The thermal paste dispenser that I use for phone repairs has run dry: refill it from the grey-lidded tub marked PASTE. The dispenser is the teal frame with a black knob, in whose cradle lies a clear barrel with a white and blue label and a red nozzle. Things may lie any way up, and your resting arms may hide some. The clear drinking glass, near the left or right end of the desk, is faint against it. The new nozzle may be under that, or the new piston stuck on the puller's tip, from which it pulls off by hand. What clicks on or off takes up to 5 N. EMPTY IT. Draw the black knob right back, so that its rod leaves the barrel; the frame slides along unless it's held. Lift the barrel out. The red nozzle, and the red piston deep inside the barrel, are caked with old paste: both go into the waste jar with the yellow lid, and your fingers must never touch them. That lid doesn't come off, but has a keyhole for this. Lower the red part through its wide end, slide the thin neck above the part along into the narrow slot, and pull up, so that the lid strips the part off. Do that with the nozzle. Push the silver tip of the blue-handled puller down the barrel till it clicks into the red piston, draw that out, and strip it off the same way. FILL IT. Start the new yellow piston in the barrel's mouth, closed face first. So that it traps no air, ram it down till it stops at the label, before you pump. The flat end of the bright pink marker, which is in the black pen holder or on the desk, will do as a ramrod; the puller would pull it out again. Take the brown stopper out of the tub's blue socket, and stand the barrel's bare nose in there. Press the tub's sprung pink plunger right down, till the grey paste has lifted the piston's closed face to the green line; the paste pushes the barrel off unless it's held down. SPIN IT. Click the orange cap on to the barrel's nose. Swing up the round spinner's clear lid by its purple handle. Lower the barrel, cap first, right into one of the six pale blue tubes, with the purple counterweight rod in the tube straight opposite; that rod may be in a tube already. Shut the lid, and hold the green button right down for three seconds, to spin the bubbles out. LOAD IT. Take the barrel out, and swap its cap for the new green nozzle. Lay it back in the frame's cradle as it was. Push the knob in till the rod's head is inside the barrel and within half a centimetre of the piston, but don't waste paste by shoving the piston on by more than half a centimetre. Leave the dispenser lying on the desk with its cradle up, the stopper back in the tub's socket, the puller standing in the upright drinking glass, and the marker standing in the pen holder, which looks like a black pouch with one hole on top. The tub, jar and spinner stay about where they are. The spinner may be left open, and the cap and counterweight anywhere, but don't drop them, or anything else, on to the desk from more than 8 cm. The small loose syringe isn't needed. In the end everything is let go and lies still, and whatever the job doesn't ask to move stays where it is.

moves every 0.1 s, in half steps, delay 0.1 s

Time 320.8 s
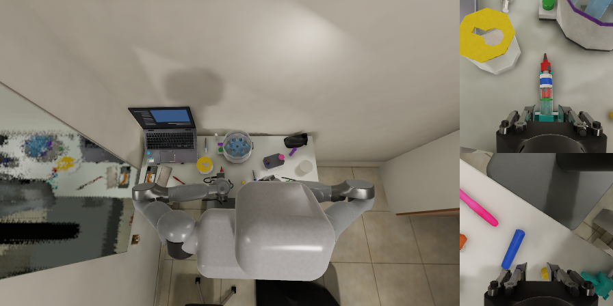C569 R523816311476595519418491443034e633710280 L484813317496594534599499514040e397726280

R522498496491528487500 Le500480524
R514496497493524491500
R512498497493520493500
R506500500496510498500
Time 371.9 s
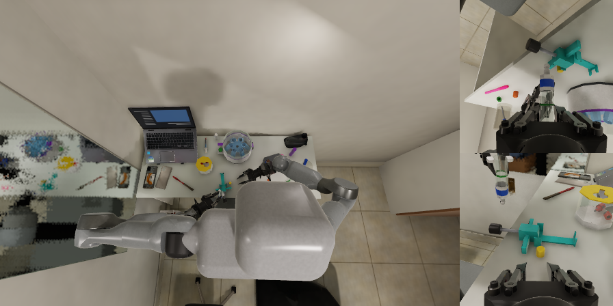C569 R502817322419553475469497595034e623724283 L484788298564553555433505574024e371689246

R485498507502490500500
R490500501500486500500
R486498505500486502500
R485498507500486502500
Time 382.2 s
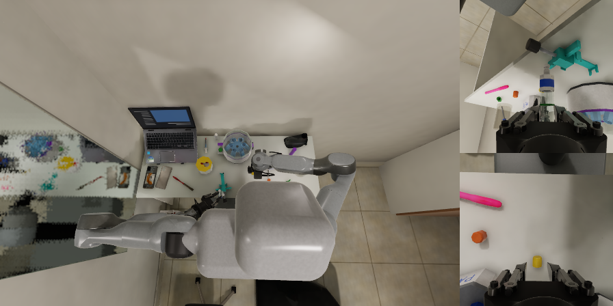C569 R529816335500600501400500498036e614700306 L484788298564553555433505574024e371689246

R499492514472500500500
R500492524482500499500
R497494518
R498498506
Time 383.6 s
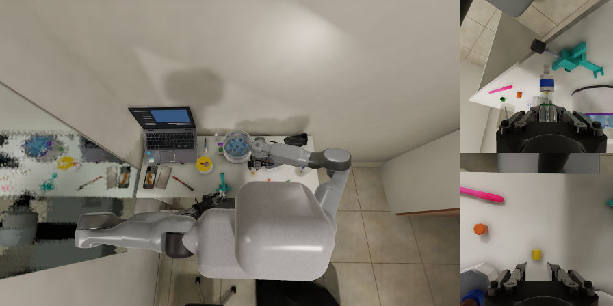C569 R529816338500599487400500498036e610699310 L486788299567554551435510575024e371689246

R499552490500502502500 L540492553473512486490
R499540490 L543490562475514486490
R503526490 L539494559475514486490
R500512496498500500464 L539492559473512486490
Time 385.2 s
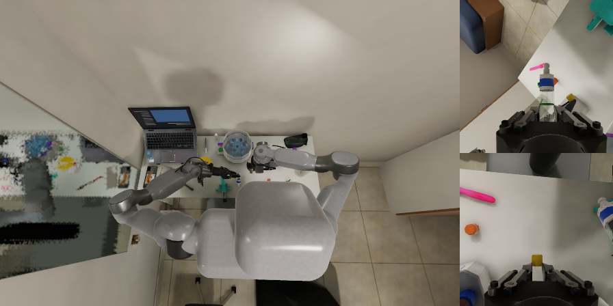C569 R524809336489599497401489492017e617697305 L511786324589546497467568565024e383715268

R488452501517496515490
R488456499517496515490
R476444504524492522490
R474438498526490524490
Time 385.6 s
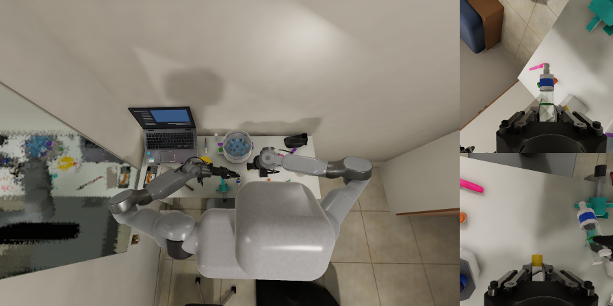C569 R518798336475596511404477484017e626694298 L511786324589546497466568565024e383715268

R476444496526490524490
R476450494524492526490
R476456494524492526490
R478462494524492524490
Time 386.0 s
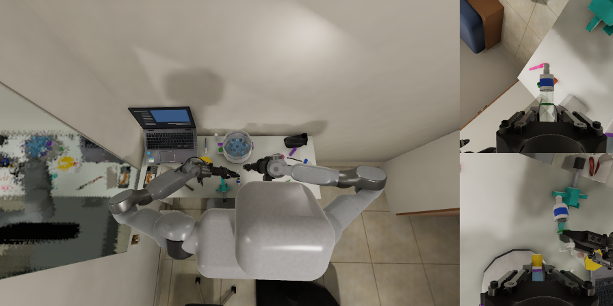C569 R511785337456586526411464471017e634693288 L511786324589546497466568565024e383715268

R479468490522492524490
R491484493513496513490
R494490494511496511490
R482482499519492518490
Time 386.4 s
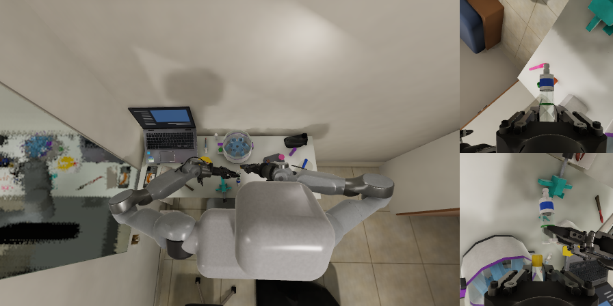C569 R506778336443574535419457460017e639693280 L511786324589546497466568565024e383715268

R488490495515494515490
R497504490507498509490
R499510490506500506490
R497512490504498504490
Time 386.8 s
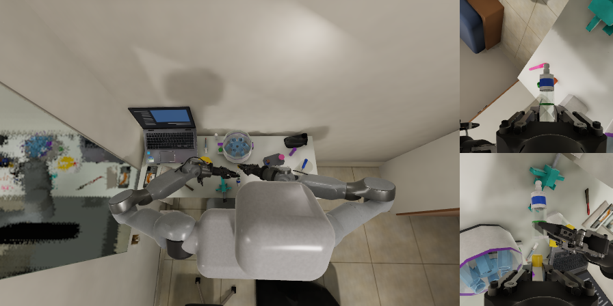C569 R502775335435564540425454452017e640694277 L511786324589546497466568565024e383715268

R499512490504498504490
R498506494506500504490
R499510490504500502490
R497508492504498504490
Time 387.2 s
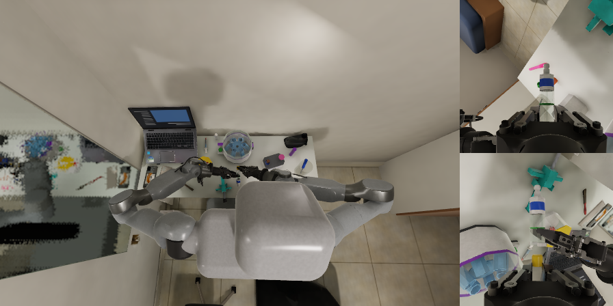C569 R501777333432561541427453450017e640696276 L511786324589546497466568565024e383715268

R498504494
R502504498
hold
hold
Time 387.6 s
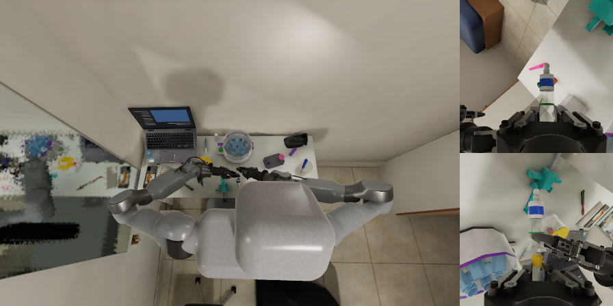C569 R501778332431559541429452449017e640697276 L511786324589546497466568565024e383715268

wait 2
R504502498
R506502494500498498490
R505506492
R503506492
R501506492
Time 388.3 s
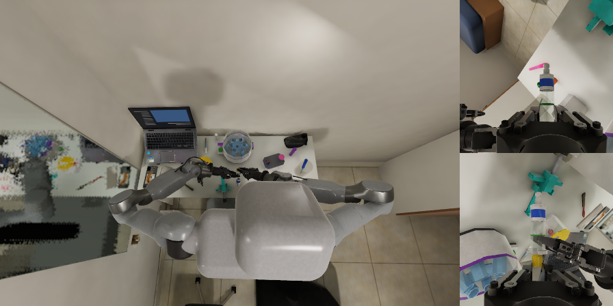C569 R502778331431560541429453448017e641696275 L511786324589546497466568565024e383715268

R501508490
R501508490
R501510490
R501510492
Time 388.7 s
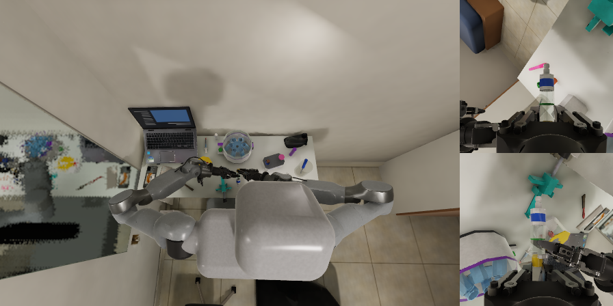C569 R502780330431560541429453448017e641697275 L511787325588546497466568565024e383715268

R501506492
R500502498
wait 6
R500502498500500500520
R500502498500500500520
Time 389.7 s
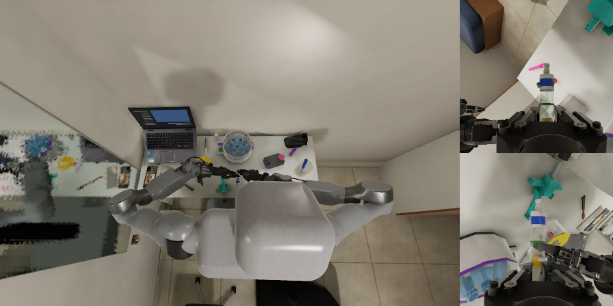C569 R502780329431560541429453448018e641697275 L511787325588547497466568565024e383715268

R500502498500500500516
R500498504500500500505
R500498504
R498496502
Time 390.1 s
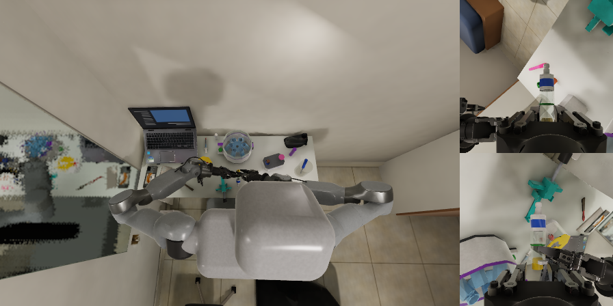C569 R502781328431560540429453448035e641697275 L511787325589546497466568565024e383715268

R498496502
R512474505
R525452508500498500500
R524450520498486494500
R516460527497472488500
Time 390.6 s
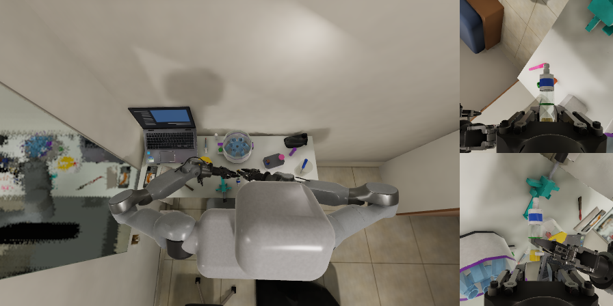C569 R503777328430560539429452448036e642694272 L511787325589546497466568565024e383715268

R514474527499470486500
R517490519501472484500
R516506501500470480500
R518512495500470480500
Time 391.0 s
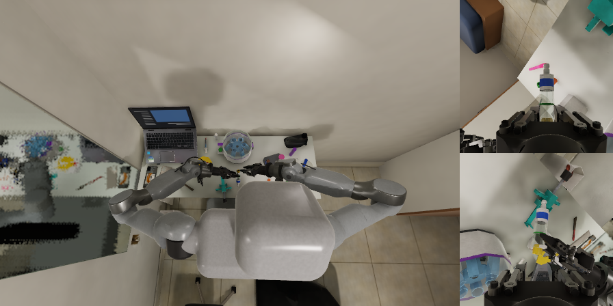C569 R507775327432571519439458433036e643688274 L511787325589546497466568565024e383715268

R523518492500470480500
R529526486500472478500
R533532483502474476500
R538536479502474474500
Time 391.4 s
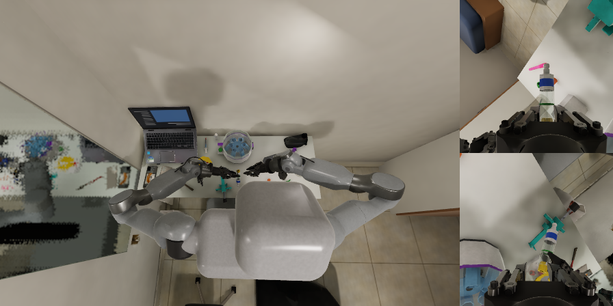C569 R513779324440580506448466422036e641686279 L511787325589546497466568565024e383715268

R542540475502474472500e481462539
R546542476502474472500e478456544
R529526486501484484500
R529526488501488484500
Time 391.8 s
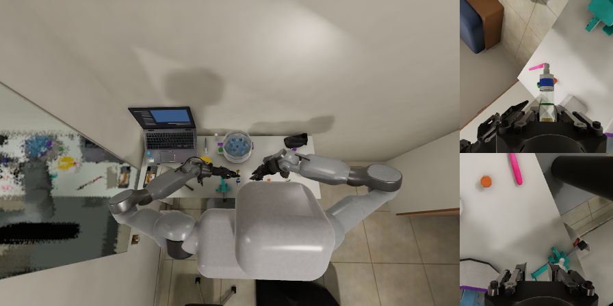C569 R523789318457590497458477412036e637680287 L511787325589546497466568565024e383715268

R546540480504484476500e479466532
R533530483503486482500e477458534
R535528483503486482500
R546538482504484476500
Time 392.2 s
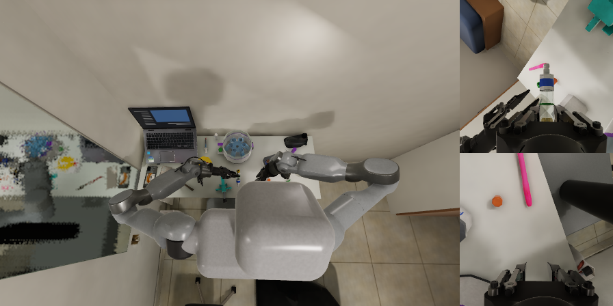C569 R531796314470595495464484408036e633674292 L511787325589546497466568565024e383715268

R540534477502486480500e471472534
R536534477501488482500e465466539
R548538478504486476500
R544536475504486478500
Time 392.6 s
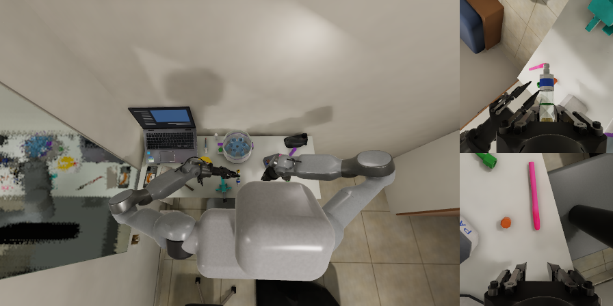C569 R541804311485599496471491405036e629670298 L511787325589546497466568565024e383715268

R532532476503490484500
R526528476501494486500e461478537
R522524476499494488500e453468540
R521516488501492490500
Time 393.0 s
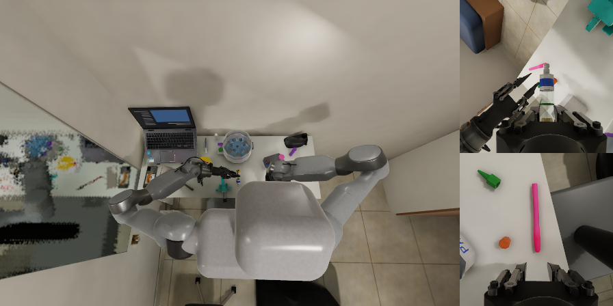C569 R548810307496600497475496403036e623669303 L511787325589546497466568565024e383715268

R517514491503496492500
R513512491502498494500e464476525
R509510485e453468530
R514506495500494494500
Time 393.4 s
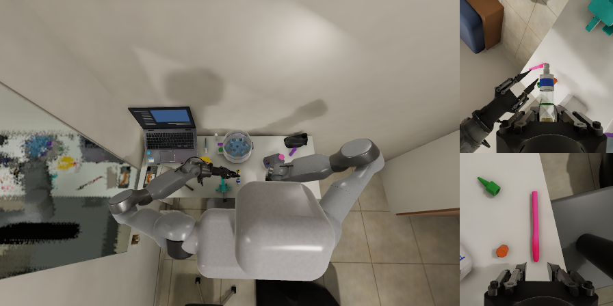C569 R551813305500600498477498403036e617666308 L511787325589546497466568565024e383715268

R512506497500496494500
R508508495500498494500e460480523
R509508493e452474528
R510504499
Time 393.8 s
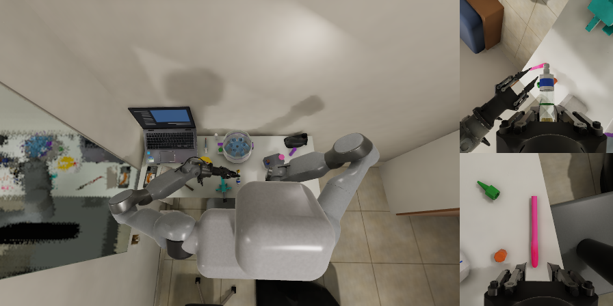C569 R552815304503600498478499402036e611662312 L511787325589546497466568565024e383715268

R506500500
hold
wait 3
R500516502 L514506499500492496490
R500534504 L528510498499486490490
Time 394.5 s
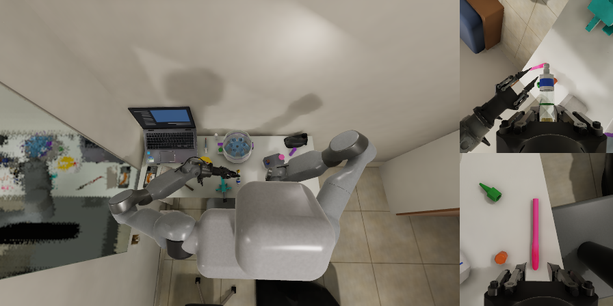C569 R553815304504600499479500402036e607661314 L511786325589546499466568564024e383715267

R500548500e460524527 L545518488497480482490
R500552496e454526528 L553522490498474478490
R504538496 L553530486496472480490
R502524494 L553528490496472480490
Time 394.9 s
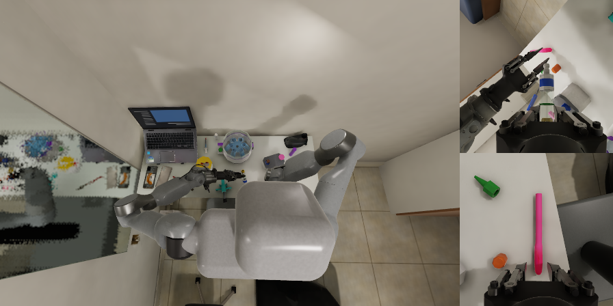C569 R553823305504600499479500402036e602664318 L520789325593534514465573559024e387722263

R500512496500498500464 L553526490496474478490
R500506496500498500464e481498509 L553528490496472478490
R500502498500500500476e479492508 L551532490496472480490
R502502498500500498489 L551530488496474480490
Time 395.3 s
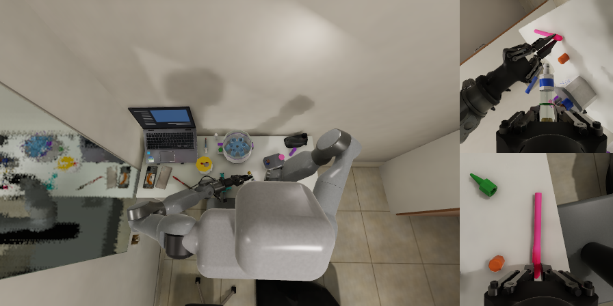C569 R553826304504600499480500402012e599666319 L531792325593518533467579551024e394734258

R502502498500500500488 L529522494497484488490
R502500500500500500488 L508514495496496498490e513516483
R502474500 L496506502
R504446500
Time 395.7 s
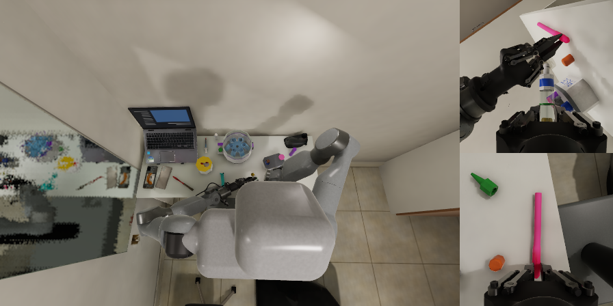C569 R553825304504600499480500402012e599664319 L535795325590512541468583546024e400741254

R509430511502504504490 L502502496
R515428519506506506490 L502502496
R520428522506508506490e536422457 L502500496
R511452513504506504490e516446473
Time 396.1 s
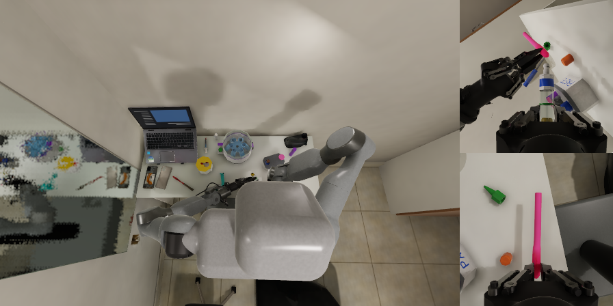C569 R555812306502600500478501402012e604653314 L535796324590512541468583546024e400741253

R510452521506506504490
R506440521505508508490
R508428529507512511490
R504454520506508506490
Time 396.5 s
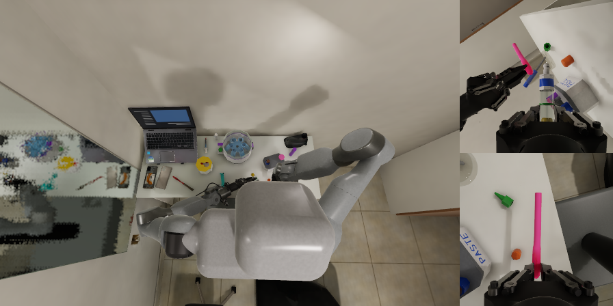C569 R557801309498600503473502404012e609642306 L535796324591512541468583546024e400741253

R498454524505508508490
R494442526505510510490
R493430538509514513490
R496454524505510508490
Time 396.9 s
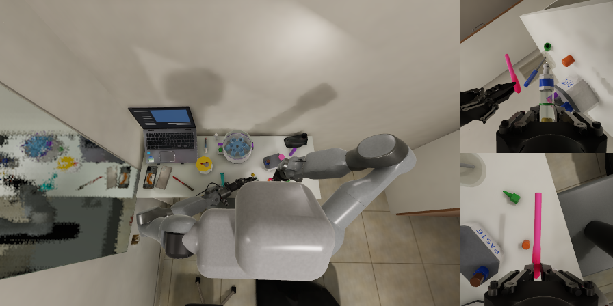C569 R556791314492599507467504406012e616635297 L535796324591512541468583546024e400741253

R488458525505510508490
R478448528507512513490
R473438538509514515490
R482460527505510510490
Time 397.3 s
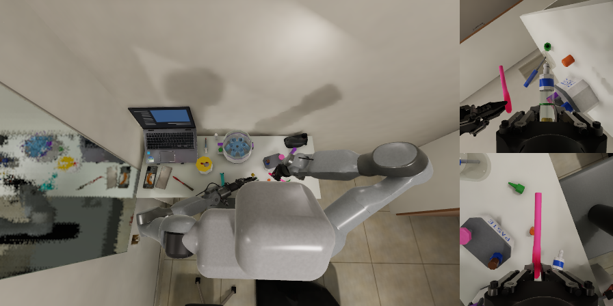C569 R553781319485598512459505409012e620631289 L535796324591512541468583546024e400741253

R472466528507510511490
R459462533509514513490
R449456540511514515490
R468472526505508510490
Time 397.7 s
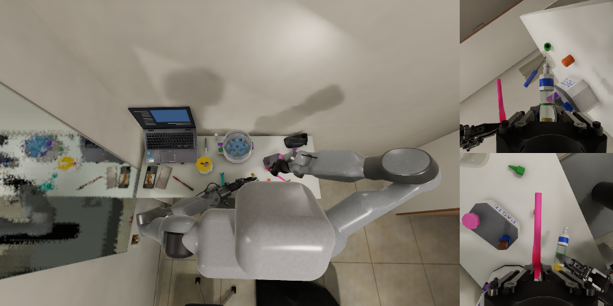C569 R546774326479596518451506413012e623630284 L535796324591512541468583546024e400741253

R462482523505508510490
R447482532507512513490
R435484533507512515490
R460492519503508508490
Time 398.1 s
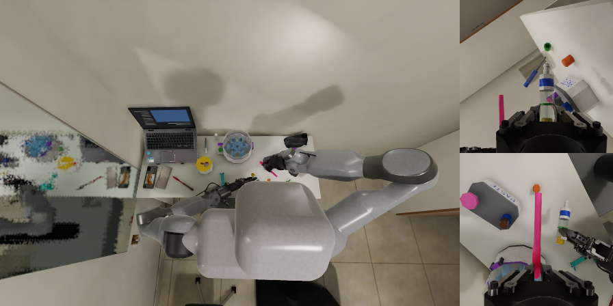C569 R536769333472593525443505418012e623632286 L535796324591512541468583546024e400741253

R459500517504506506490
R442502525505510508490
R432506527505510510490
R457506513504504506490
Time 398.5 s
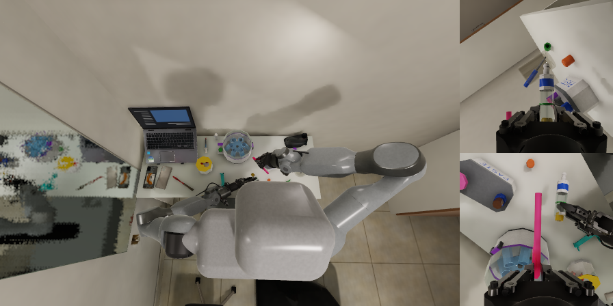C569 R527768338469590530438505422012e620634291 L535796324591512541468583546024e400741253

R457514509502504506490
R447516516504506506490
R445520512504504506490
R453518508502504506490
